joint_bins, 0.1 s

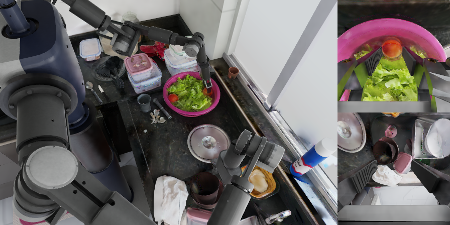R joints -33 42 41 -97 70 107 39, 453 -416 218, 0 0 -100, -2 -100 0, 73. L joints -135 -103 136 -49 -19 77 -41, 673 118 93, 23 -10 -97, -6 -99 9, 46. Camera 185 -616 1068, 19 54 -82, 94 -33 0

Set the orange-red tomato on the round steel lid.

128 128 128 128 128 128 128 255 126 128 133 133 123 124 127 188
